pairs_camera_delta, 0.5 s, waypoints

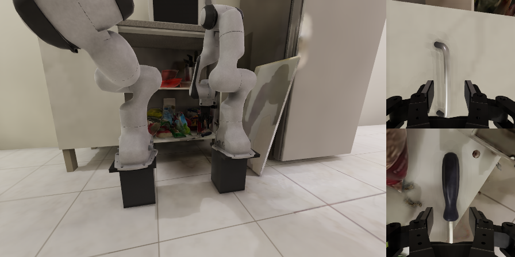R 89 -16 1179, -1 97 25, 68 19 -71, 43. L -514 -496 806, -17 39 90, 13 92 -37, 37. Camera 353, 0 -97 -25

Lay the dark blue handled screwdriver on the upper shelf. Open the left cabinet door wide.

R: position x=+0 y=+55 z=+14 rotation rx=-0.5 ry=-0.1 rz=-0.4 grip=+1 | L: position x=-9 y=+19 z=+51 rotation rx=-0.6 ry=+0.0 rz=-0.6 grip=-3
